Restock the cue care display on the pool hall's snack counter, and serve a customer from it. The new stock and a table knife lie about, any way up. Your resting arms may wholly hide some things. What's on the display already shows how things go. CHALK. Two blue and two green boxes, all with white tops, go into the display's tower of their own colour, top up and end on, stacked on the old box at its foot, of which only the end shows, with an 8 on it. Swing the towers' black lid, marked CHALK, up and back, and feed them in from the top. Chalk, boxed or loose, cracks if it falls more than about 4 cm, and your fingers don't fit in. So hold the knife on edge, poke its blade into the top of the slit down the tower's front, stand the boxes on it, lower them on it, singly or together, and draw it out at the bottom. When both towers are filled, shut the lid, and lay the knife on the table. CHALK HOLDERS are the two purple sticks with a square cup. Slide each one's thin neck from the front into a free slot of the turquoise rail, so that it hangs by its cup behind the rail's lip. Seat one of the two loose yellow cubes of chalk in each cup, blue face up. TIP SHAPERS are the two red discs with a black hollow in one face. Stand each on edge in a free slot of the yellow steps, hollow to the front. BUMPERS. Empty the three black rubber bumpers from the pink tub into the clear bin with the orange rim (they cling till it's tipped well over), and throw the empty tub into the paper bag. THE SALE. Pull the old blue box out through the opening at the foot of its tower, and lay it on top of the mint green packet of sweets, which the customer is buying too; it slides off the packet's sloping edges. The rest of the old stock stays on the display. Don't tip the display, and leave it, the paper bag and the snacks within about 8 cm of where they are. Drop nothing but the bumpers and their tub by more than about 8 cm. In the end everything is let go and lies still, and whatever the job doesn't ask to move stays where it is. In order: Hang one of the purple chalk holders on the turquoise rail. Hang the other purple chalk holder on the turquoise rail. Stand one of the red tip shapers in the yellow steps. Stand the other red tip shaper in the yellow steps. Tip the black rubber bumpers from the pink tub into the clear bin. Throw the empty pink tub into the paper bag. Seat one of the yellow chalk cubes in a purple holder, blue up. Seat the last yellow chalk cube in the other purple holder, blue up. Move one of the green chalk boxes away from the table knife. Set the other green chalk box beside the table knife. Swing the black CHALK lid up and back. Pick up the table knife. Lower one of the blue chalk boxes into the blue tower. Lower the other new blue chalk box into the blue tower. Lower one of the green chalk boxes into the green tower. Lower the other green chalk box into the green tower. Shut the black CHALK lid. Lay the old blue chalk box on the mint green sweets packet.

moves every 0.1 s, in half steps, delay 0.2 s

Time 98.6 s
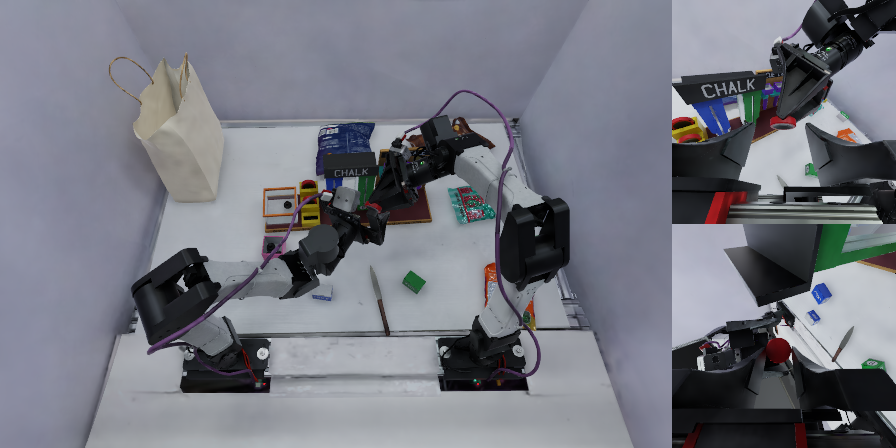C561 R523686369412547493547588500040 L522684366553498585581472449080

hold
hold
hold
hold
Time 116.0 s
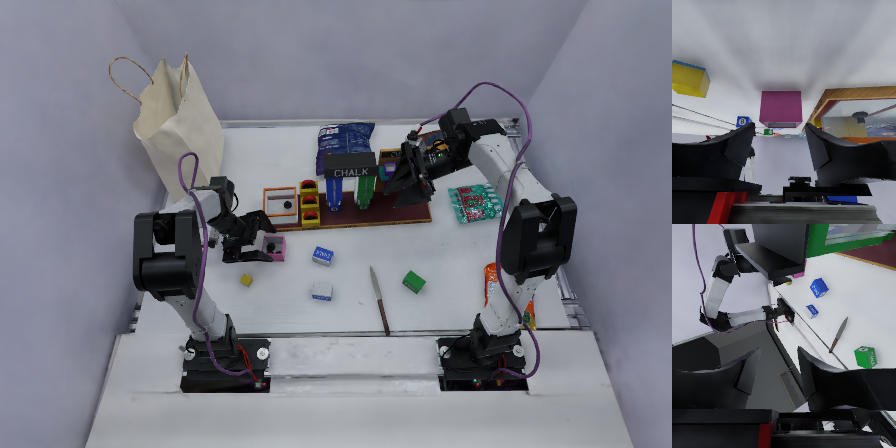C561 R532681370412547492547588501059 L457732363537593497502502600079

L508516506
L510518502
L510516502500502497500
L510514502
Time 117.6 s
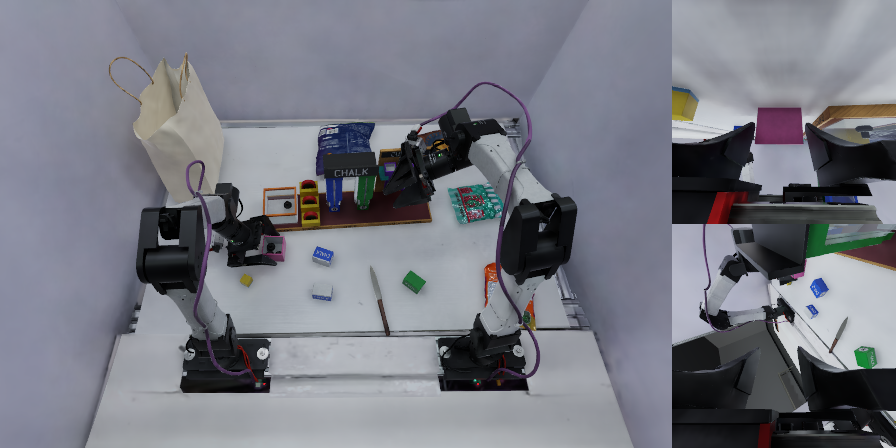C561 R532681370412547492547588501059 L458738364537593498502501600079

L501498501500500500464
L500500500500500500474
L500500500500500500488
L500500500500500500488
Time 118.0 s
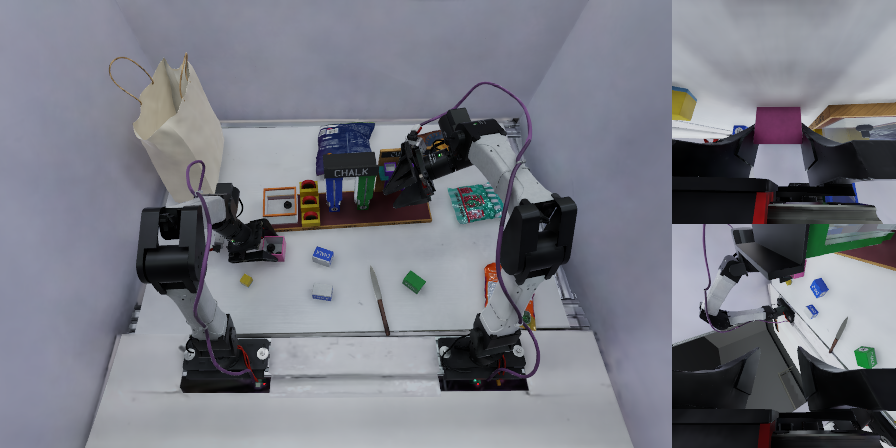C561 R532681370412547492547588501059 L458737364537593498502501600056

L500500500500500500488
L496486501501502501490
L493472501501504504490
L490440509515512511490
L487410522532518517490
L485408522540526524490
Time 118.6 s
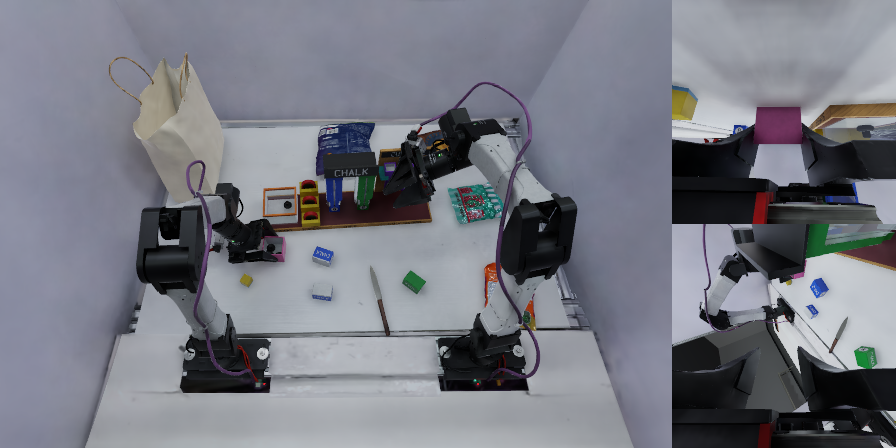C561 R532681370412547492547588501059 L458737363537593496502503600056

L485424513538532528490
L483438517535534530490
L483442529535536533490
L484428554542536532490
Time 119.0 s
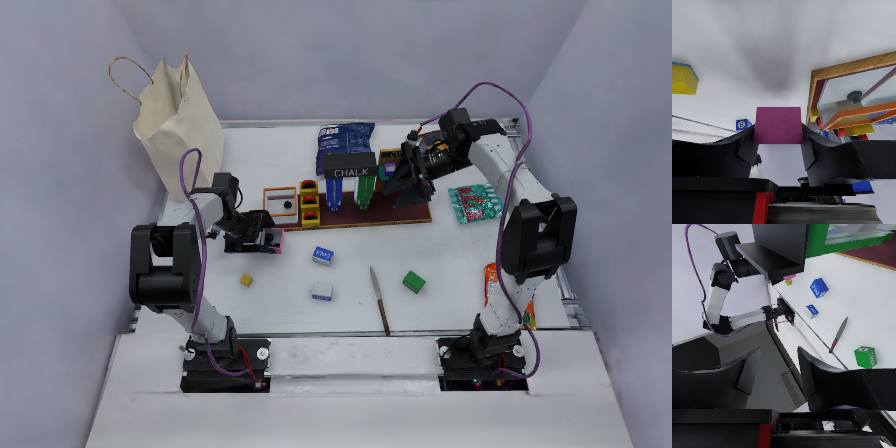C561 R532681370412547492547588501059 L459726364530595507514488598056

L484412573549536534490
L484406581552534534490
L485404583552534537490
L484402587552532537490
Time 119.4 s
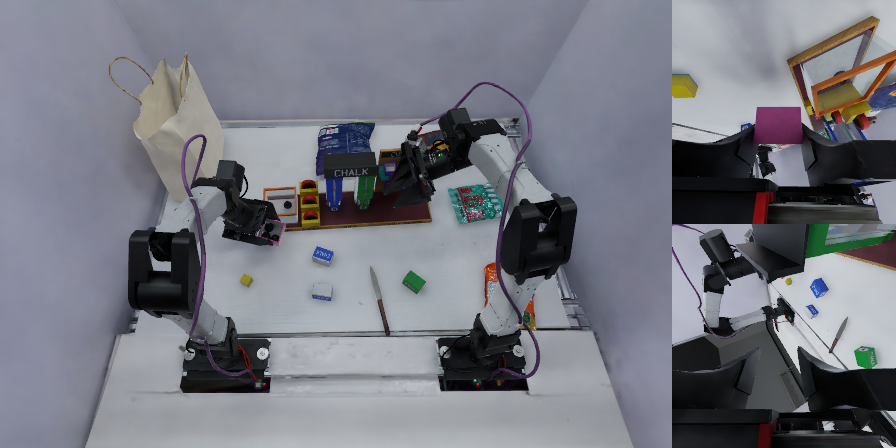C561 R532681370412547492547588501059 L459719371522596517529477593056

L485398591553532539490
L483396595553530539490
L483400598552530540490
L484404602550528541490
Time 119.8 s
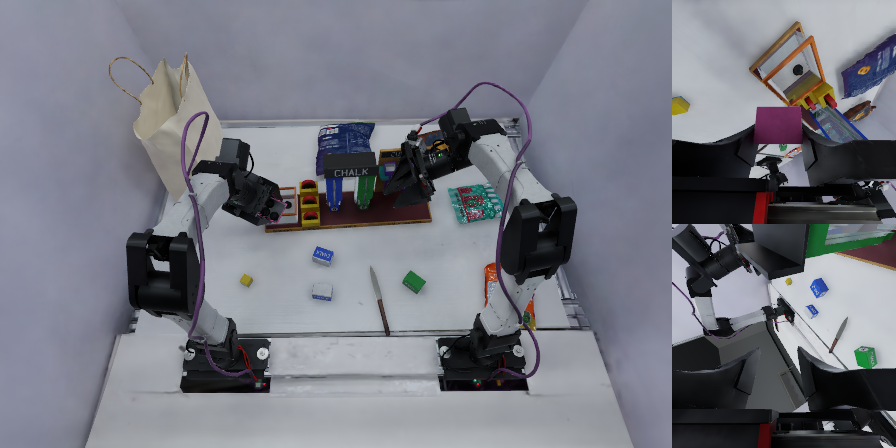C561 R532681370412547492547588501059 L460706383514592537549461578056

L485410607550528541490
L486424598545524535490
L485434586541518528490
L486442574537514523490
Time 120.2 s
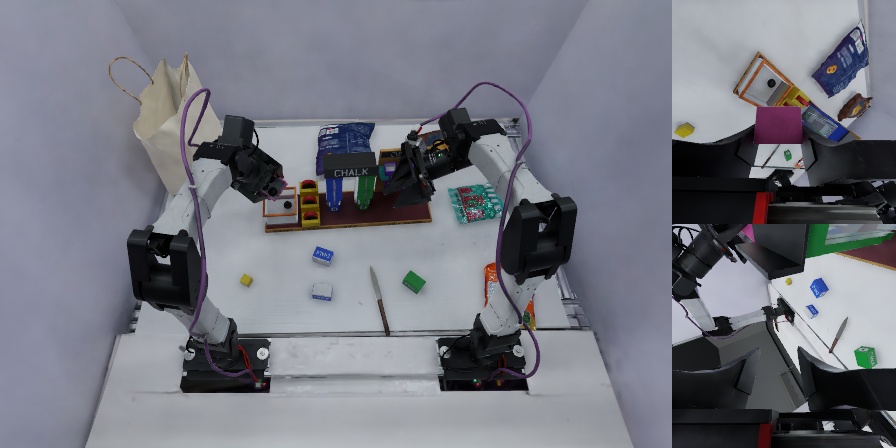C561 R532681370412547492547588501059 L461696394509586550564457563056

L488446564533510519490
L489448560530508516490
L490454555529506514490
L487462552525504513490
